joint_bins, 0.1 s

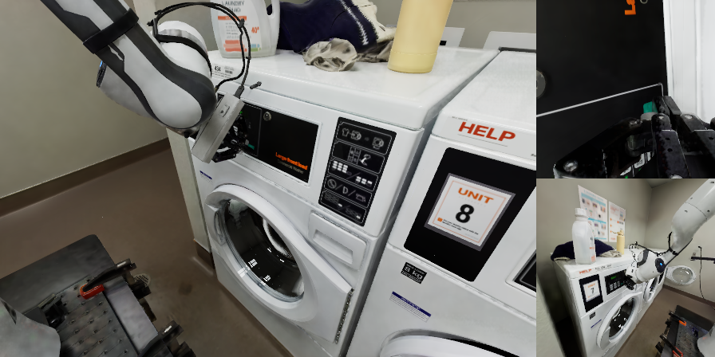R joints 10 4 -7 -139 -137 167 54, 554 39 -175, 72 -13 -68, -67 10 -73, 0. Camera 167 -404 144, 59 57 -57, 68 -73 -2

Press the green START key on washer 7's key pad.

128 120 128 121 131 128 124 123
